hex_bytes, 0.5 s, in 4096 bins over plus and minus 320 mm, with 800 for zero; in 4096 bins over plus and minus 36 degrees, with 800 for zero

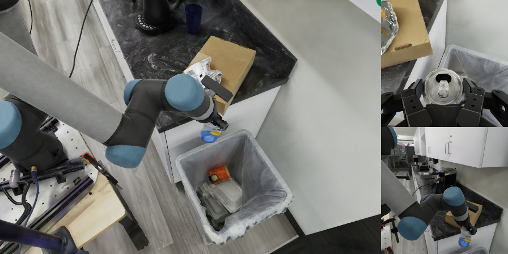R 76 652 422, 32 89 33, 72 0 -70, 62. Camera 781, 0 86 51, 100 0 0

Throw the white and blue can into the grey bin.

73BA9596680C7A67D4466
